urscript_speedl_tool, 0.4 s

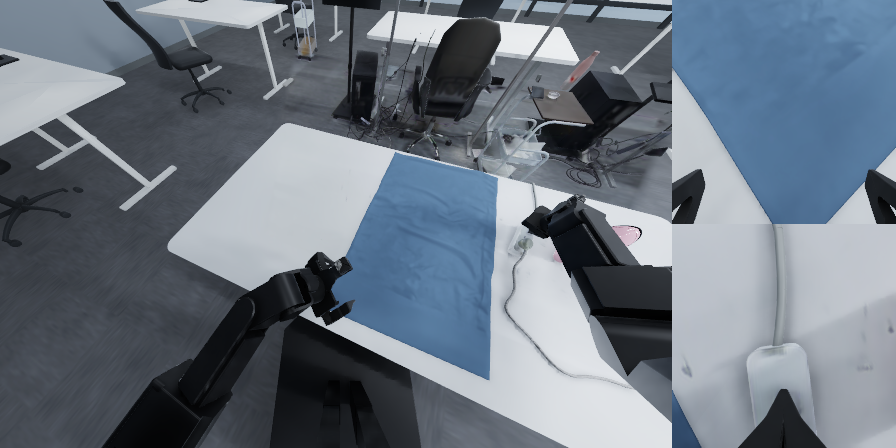R 637 550 296, 29 92 26, 65 0 -76, 0. L 6 481 113, 61 73 31, 45 0 -89, 100. Base. Camera 590, -1 86 51, 100 1 0

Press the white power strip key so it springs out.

speedl(in_tool([0.010, -0.006, -0.025, 0.01, -0.04, 0.02]), a=5) # right
rq_move(255) # right
speedl(in_tool([0.000, 0.000, 0.000, 0.00, 0.00, 0.00]), a=5) # left
rq_move(0) # left
set_base([0.000, 0.000, 0.000])
